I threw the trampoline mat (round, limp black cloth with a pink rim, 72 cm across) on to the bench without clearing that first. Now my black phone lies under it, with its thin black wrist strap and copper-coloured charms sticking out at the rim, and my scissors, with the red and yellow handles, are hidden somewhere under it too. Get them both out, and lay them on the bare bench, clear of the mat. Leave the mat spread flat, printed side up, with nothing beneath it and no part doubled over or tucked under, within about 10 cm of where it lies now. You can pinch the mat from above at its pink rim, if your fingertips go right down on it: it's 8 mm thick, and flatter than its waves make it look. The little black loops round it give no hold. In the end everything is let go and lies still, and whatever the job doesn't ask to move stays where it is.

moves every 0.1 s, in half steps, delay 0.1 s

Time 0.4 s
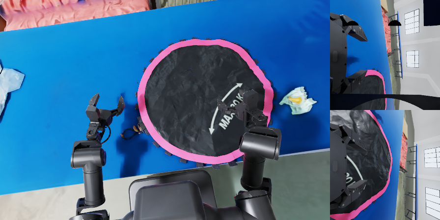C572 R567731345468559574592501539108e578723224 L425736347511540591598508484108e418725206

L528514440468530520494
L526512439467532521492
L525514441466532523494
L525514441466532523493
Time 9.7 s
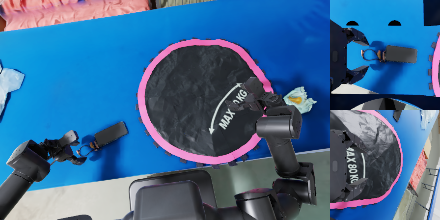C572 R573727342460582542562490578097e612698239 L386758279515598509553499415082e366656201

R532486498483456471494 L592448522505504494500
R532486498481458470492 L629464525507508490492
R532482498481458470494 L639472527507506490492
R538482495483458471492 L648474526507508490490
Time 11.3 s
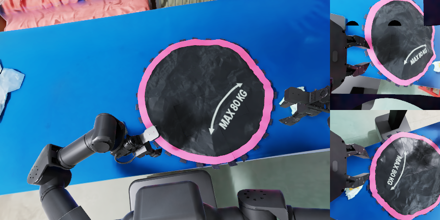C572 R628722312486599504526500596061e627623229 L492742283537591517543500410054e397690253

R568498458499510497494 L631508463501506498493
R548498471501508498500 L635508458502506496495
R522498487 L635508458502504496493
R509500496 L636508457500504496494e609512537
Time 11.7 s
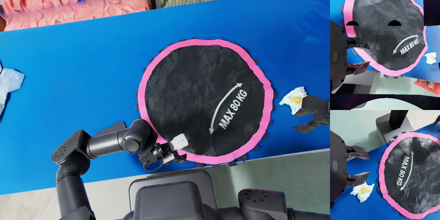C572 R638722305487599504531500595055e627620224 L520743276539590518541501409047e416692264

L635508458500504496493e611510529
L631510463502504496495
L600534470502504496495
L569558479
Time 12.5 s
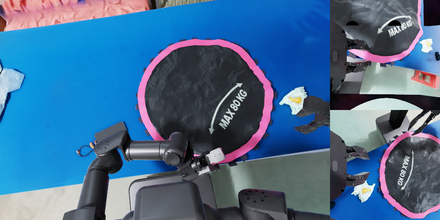C572 R638722305487599505531500595055e627620224 L550756267543589517537500407039e441699265

hold
hold
L503512499
L504526497
L502532492501500498500
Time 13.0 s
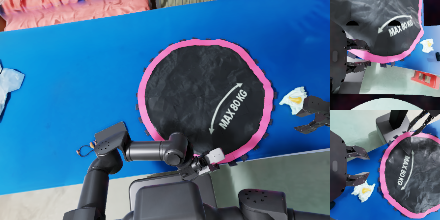C572 R638722305487599505532500595055e627620224 L551758267543588518537500407039e441700264

L501532494
L499526493
L500522496
L498514499
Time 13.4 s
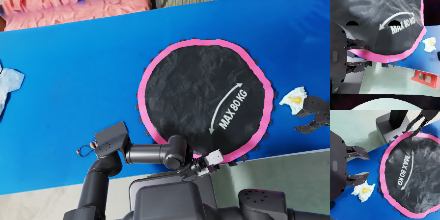C572 R638722305487599505532500595055e627620224 L551763266545588518537501407039e440702263

L496508498
L496504498497500501461
L496504498497500501461
L497504496497500501472
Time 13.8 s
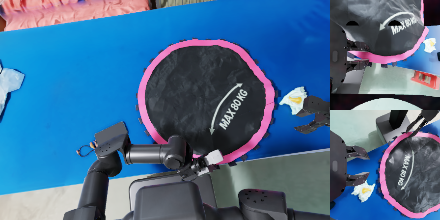C572 R638722305487599505532500595055e627620224 L551763267545587518538500407010e440702263

L496506494499500502490
L496506496499500502492
L497504496499500502492
L497504496500500500492
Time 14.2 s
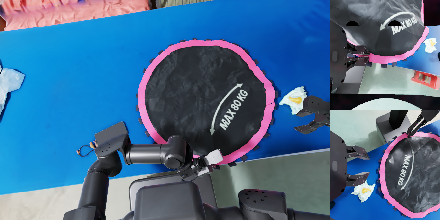C572 R638722305487599505532500595055e627620224 L551764266544588518538500408009e440702263

hold
hold
hold
hold
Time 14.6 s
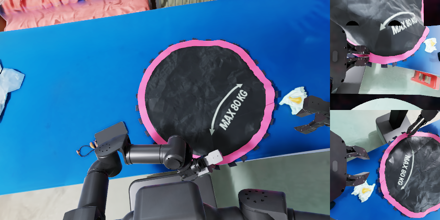C572 R638722305487599505532500595055e627620224 L551764266545588518538500408009e440702263

L499484502
L500466504503500499492
L501432516507500495492
L503406524508500493492
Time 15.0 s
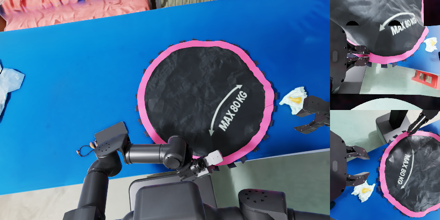C572 R638722305487599505532500595055e627620224 L550759265544588518537500407009e440700264

L499390538509500491492
L495384545512500490492
L490382555513498491492
L488384559511498492492
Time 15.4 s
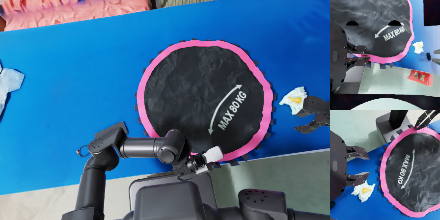C572 R638722305487599505532500595055e627620224 L547738271548585522537503407009e437692269

L485388564511498492492
L485390566511498492492
L482392567510498494493e473416531
L481394573510498494500e470410528
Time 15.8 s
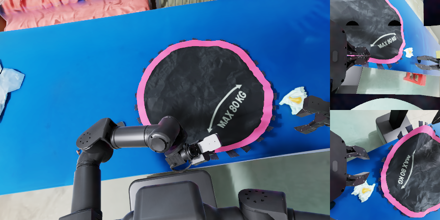C572 R638722305487599505532500595055e627620224 L543719282551583525536506407000e433682274

L500500500500500500500
L500500500500500500500
L499488497
L503466526506496496500
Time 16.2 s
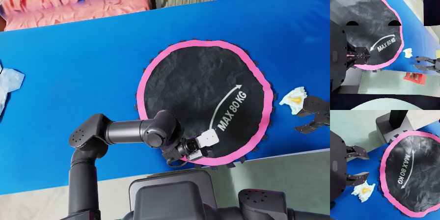C572 R638722305487599505532500595055e627620224 L541715285551582525536506407000e431676276

L504490506
L504490504
L506490505
L506490505
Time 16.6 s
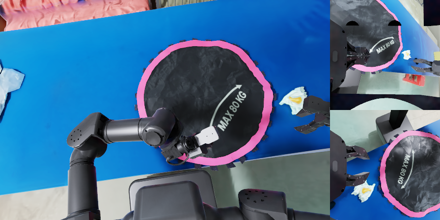C572 R638722305487599505532500595055e627620224 L541715285550583526537507407000e431674277

L505492503
L504494502
L502496501
hold
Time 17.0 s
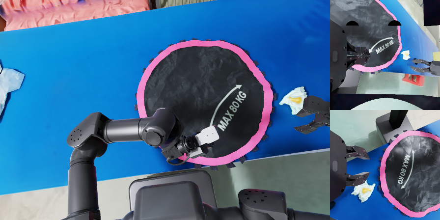C572 R638722305487599505532500595055e627620224 L542714285551582526537507407000e430674277

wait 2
R487504494499496502500 L484498501498500499514
R475510487499490502500 L466496501498500499507
R451522473499482502500 L434496502497498501508
R432532461499478502500 L415494500496496503500
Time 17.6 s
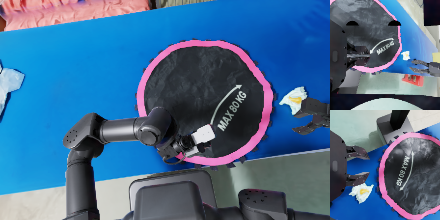C572 R634724303486599504525499597055e626619223 L535713286551582526538506407007e423673275

R414540448498472504493 L394490502496496503513e403478474
R404542442498466504493 L381486501496496503512e394474462
R400544441497466505492 L374484506497494505518
R398546440497466505495 L377486503496496504513
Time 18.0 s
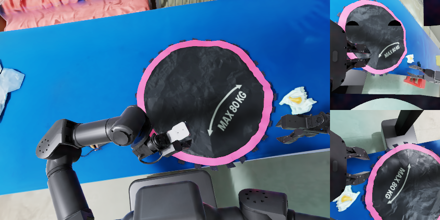C572 R615732293483599501503500600049e625617221 L511711286548584524541504409021e404670267

R399546438497466505494 L377486503496494503518
R397546437497466505495 L377486503496494503513
R401548439497466505493 L378488501496494503518e416474422
R401550439497464505495 L377486505496494503513e422472416
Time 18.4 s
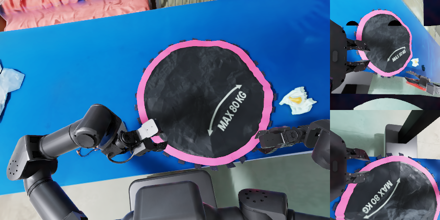C572 R596741282481598496478500598042e626619222 L486708286546586523544501410041e387668254

R423560452498474504500 L386486503498496504516
R444570465496484503500 L402488504498494504511
R469560478497492501500 L428494500498496504510
R484546487 L450494502499496502506e475484456
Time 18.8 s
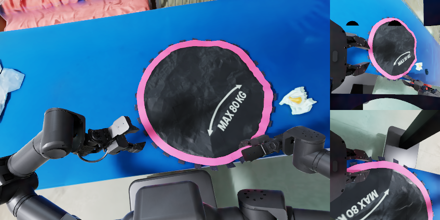C572 R584753275481598493465499594040e628624227 L466706287542588523546501411056e376665241

R496524491 L477498497e481480470
R500508496 L492500498
L500504496
hold
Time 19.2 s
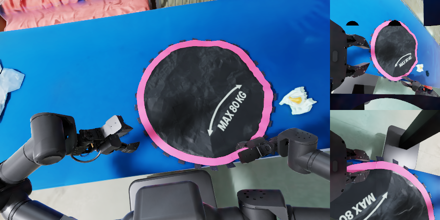C572 R583756275480598493465500594040e629628229 L463705287542588523547501412059e374663237

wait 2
R502516496
R501530494
R499538493
R501538494
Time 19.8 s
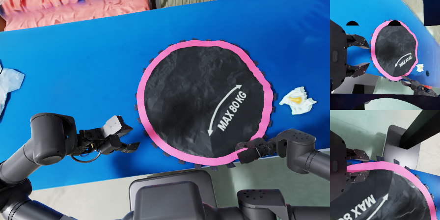C572 R584761274481598493465500594040e630630231 L463705287542588523547501412059e374663237

R500530496
R500524496
R500516496
R500508496
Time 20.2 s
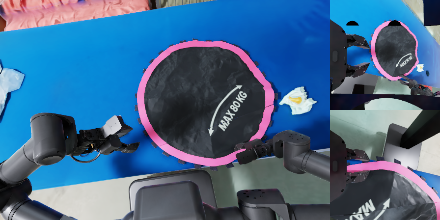C572 R584765274481598493465499594040e630634232 L463705287542588523547501412059e374663237

R500504496497500501460
R500504496497500501460
R503504490496502498470
R504502488496502498486
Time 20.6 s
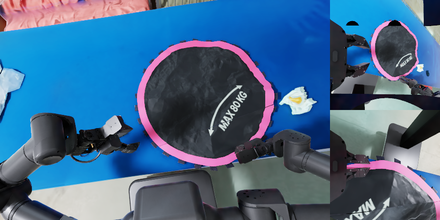C572 R584765274480598493465500594010e630634232 L463705287542588523547501412059e374663237

R502500492498500499491
R502500492498500499491
R502502492498500499491
R501502494
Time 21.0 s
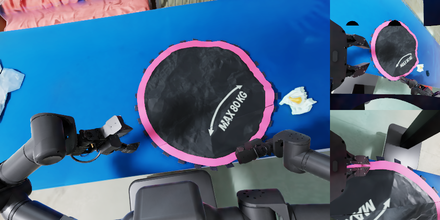C572 R584765274481598493465500594010e630634232 L463705287542588523547501412059e374663237

R501502494
R501502494
R501502494
R501502494
R500502496
R500500496
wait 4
R499484502
R499466502
R496436516504500502491
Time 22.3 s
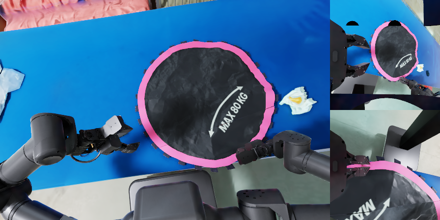C572 R584762272481598490465503594010e630631231 L463705287542588523547501412059e374663237

R493416528507500504491
R490406542508498502491
R487406547508498502491
R481408560510498503491
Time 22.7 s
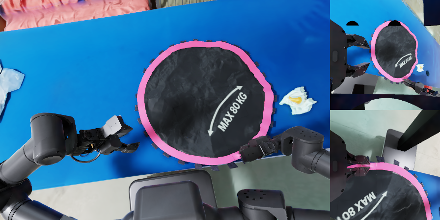C572 R583746275480598491466502594010e627622226 L463705287542588523547501412059e374663237

R478412565509500500491
R474418574509498500491
R472424578508498502491
R469434588510500503491
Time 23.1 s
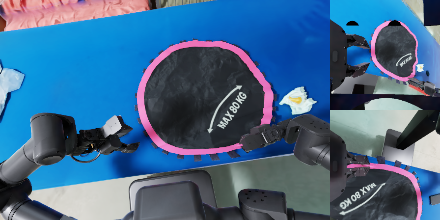C572 R579730286480598491466501594009e627621225 L463705287542588523547501412059e374663237

R468440591510500503491
R466448595510498503491
R464458598508498502491
R461472599507500504491
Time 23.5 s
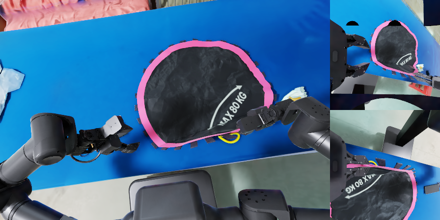C572 R574721302481598493465500593009e629632233 L463705287542588523547501412059e374663237

R460480601509502505491
R468488578509502505491
R472492560508500506491
R484494532504500504491
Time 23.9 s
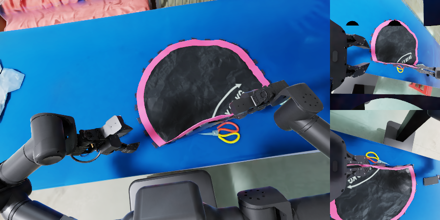C572 R569720316480598496464497593009e629650243 L463705287542588523547501412059e374663237

R488492519504502504491
R496488512
R496490512
R497490510
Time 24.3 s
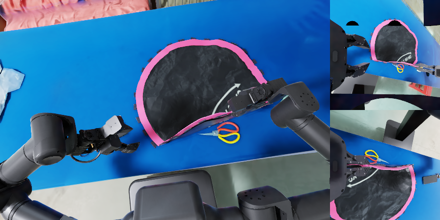C572 R568720317479598496465496594009e629654245 L463705287542588523547501412059e374663237

R497490510
R499492506
R500496504
R498498504
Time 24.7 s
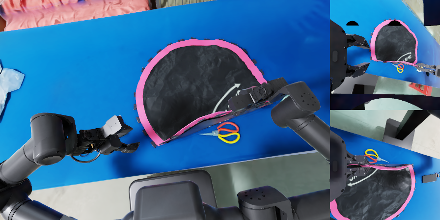C572 R567719318478598498465494594009e629654245 L463705287542588523547501412059e374663237

hold
hold
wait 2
R494502517
R487502534502500501491
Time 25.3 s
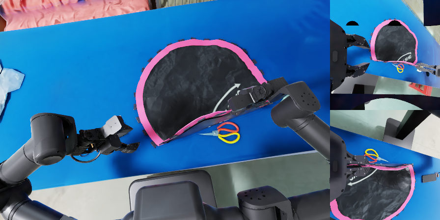C572 R567719319479598498465495593009e627658247 L463705287542588523547501412059e374663237

R474506565504500504491
R467512584505500503491
R458526593506500505491
R458534593506498505491e447536565
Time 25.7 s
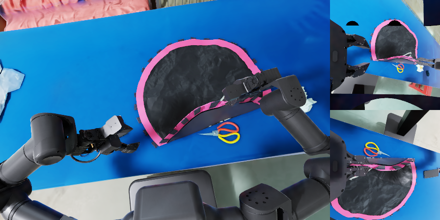C572 R562722335478597502465490593009e619672257 L463705287542588523547501412059e374663237

R460548588505500503491e449522557
R466554586508500502491
R466566577505500503491
R470572572504500504491
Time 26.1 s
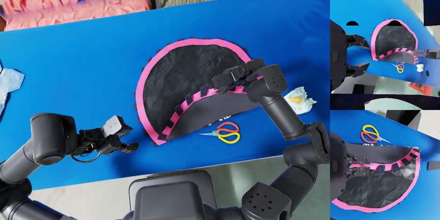C572 R555734352476597506465486593009e608679268 L463705287542588523547501412059e374663237

R472580564504500504491
R478588556505500503491
R483586538
R488580523504500502491
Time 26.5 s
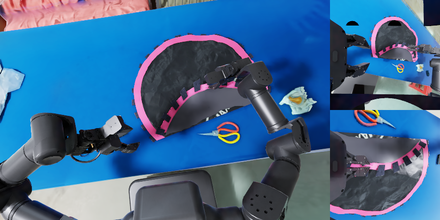C572 R550751364474596510465481592009e598684274 L463705287542588523547501412059e374663237

R493562514
R497552505
R500530500500500500531
R501510498500500500531
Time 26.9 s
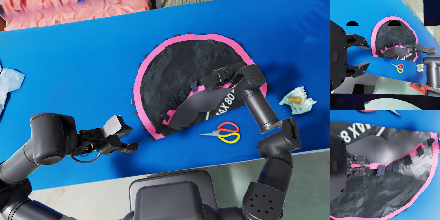C572 R549760366473596511465479592013e594687276 L463705287542588523547501412059e374663237

R501504498500500500526
R501502498500500500511
hold
hold
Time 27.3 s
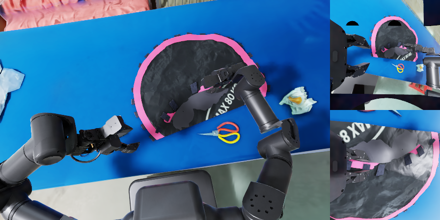C572 R549761366473596511465479592039e593687276 L463705287542588523547501412059e374663237

hold
hold
hold
hold
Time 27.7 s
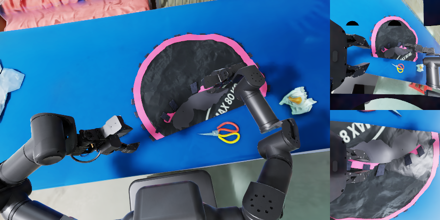C572 R549761366473596511465479592039e594687275 L463705287542588523547501412059e374663237

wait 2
R500484496
R500468491
R502446474500500500515
R505432455500500500515
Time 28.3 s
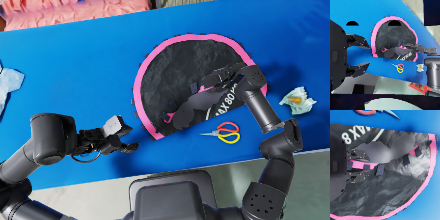C572 R549755364473596511466480592043e598686273 L463705287542588523547501412059e374663237

R508446421498510490512
R511468394492520480505
R503494374490516479500
R505508375491516482500
